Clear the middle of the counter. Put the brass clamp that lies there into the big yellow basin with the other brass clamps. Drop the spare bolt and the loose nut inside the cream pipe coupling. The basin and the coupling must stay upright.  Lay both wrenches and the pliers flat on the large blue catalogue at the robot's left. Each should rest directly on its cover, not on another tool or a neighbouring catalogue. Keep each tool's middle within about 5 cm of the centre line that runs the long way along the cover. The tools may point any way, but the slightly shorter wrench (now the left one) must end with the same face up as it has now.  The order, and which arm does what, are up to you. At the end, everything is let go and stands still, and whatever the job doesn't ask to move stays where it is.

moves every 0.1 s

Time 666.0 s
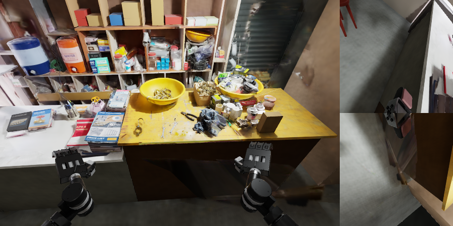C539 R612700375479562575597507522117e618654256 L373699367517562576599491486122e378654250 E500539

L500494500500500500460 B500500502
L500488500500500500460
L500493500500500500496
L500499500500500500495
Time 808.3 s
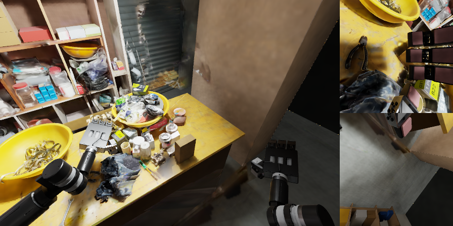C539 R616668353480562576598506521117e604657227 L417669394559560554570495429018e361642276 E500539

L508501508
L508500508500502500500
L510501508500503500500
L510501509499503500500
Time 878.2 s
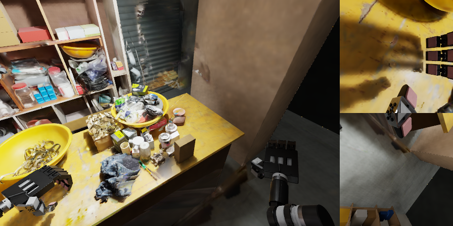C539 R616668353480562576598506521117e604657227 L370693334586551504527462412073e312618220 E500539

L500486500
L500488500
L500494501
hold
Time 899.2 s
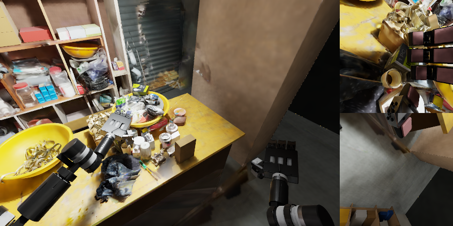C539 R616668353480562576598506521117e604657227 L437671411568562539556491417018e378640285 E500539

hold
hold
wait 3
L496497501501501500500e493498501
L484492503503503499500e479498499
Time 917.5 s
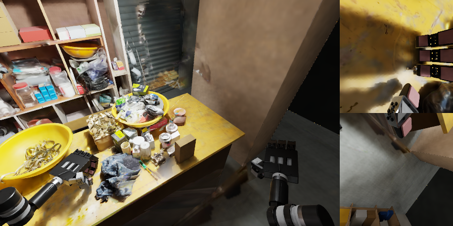C539 R616668353480562576598506521117e604657227 L395700364583551521542466416044e330638245 E500539

L496500489
L496500489500497500500
L496500487500495500500
L498501489500496500500
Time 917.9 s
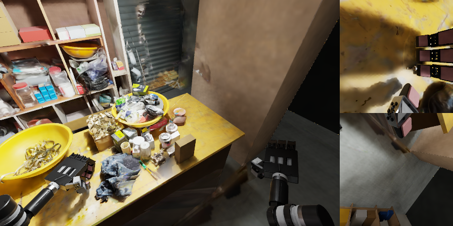C539 R616668353480562576598506521117e604657227 L394700359582551525546466418044e330638240 E500539

L498501489500495500500
L498500487500494500500
L498500489499495500500
L499500489499495500500
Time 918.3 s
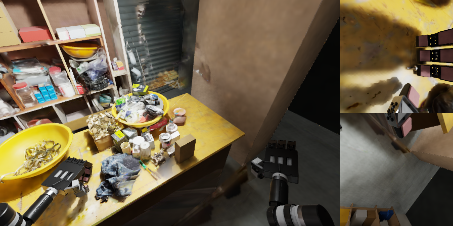C539 R616668353480562576598506521117e604657227 L393700354580552531553465422044e332640235 E500539

L499500487500493500500
L500500488500494499500e509507484
L500501487500495499500
L499501486500494500500
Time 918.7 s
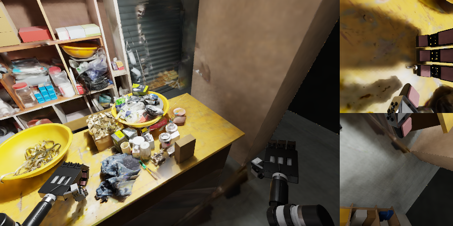C539 R616668353480562576598506521117e604657227 L392700348577551539560465428044e335642228 E500539

L500501489500495500500
L501500489500495500500
L500500487500493500500
L501500489500495500500
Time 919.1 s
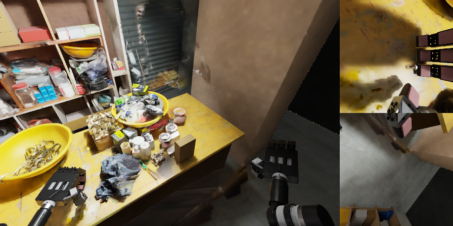C539 R616668353480562576598506521117e604657227 L392700343573551546566466433044e339645224 E500539

L502500489500495500500
L501500487500493500500
L502500489500495500500
L503500489500495499500
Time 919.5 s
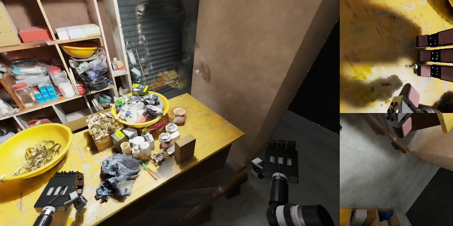C539 R616668353480562576598506521117e604657227 L392700339568551552572466439044e343647219 E500539

L502500487500493499500
L502500489499495500500
L503500490499495500500
L504500488500494500500
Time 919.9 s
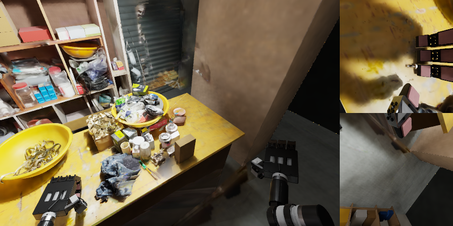C539 R616668353480562576598506521117e604657227 L393700334563551558577465447044e349649216 E500539

L504500489500495500500
L504500489500495500500
L504500488500494500500
L504500490500495500500
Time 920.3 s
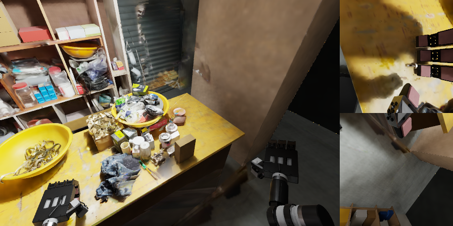C539 R616668353480562576598506521117e604657227 L395700329558552563582466453044e355651212 E500539

L504500489500497500500
L505500487500497500500
L504500489
L504500489
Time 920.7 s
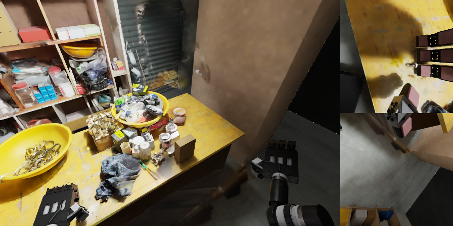C539 R616668353480562576598506521117e604657227 L396700324556552565583466456044e358651209 E500539

L504500488
L505500488
L504500489
L503500490
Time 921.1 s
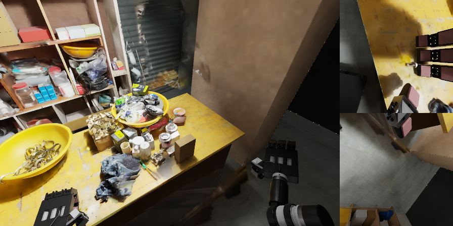C539 R616668353480562576598506521117e604657227 L398700320556552565583466456044e358651205 E500539

L503500491
L503500492
L503500493
L503500493
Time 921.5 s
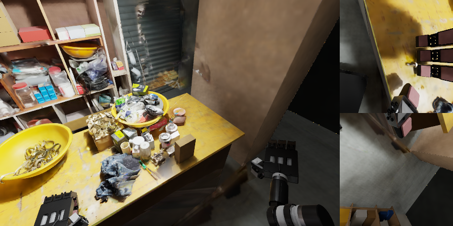C539 R616668353480562576598506521117e604657227 L399700316556552565583466456044e359650203 E500539

L502500493
L502500494
L502500495
L502500496
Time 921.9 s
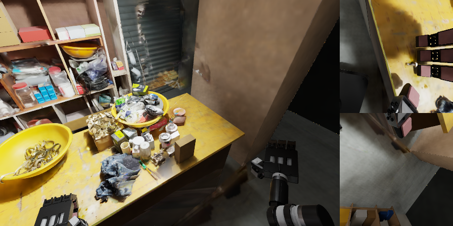C539 R616668353480562576598506521117e604657227 L400700313556552565583466456044e359649201 E500539

L501500497
L501500497
L501500496
L501500497e505499494
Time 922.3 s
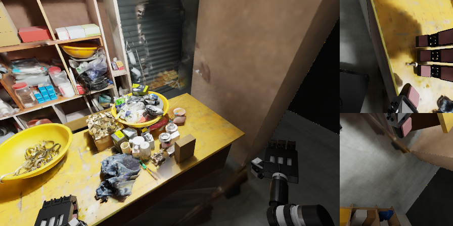C539 R616668353480562576598506521117e604657227 L400700312556551565583466456044e359649200 E500539

L502500497e506499494
L501500497
L501500498
L501500498
